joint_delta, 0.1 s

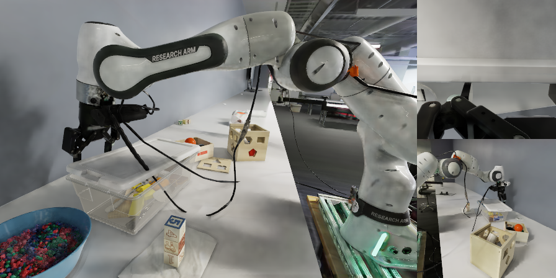R joints 14 48 0 -58 -6 118 27, 799 188 107, 20 -3 -98, 17 99 1, 87. Camera 365 617 354, 23 -93 -30, -96 -26 8

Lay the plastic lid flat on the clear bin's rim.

R502483503466498512487499
